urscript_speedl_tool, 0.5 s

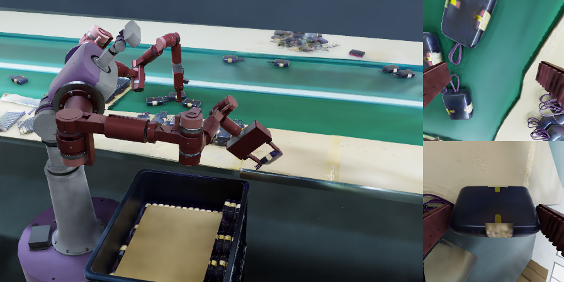R 227 1091 1489, 72 69 7, 69 -72 -8, 87. L -163 1100 2011, 1 100 0, 13 0 -99, 92. Camera 1173, 0 56 83, 100 0 0

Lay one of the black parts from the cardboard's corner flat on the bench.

speedl(in_tool([0.117, 0.162, 0.241, 0.01, 0.40, 1.72]), a=5) # right
rq_move(127) # right
speedl(in_tool([0.000, 0.000, 0.000, 0.00, 0.00, 0.00]), a=5) # left
rq_move(0) # left
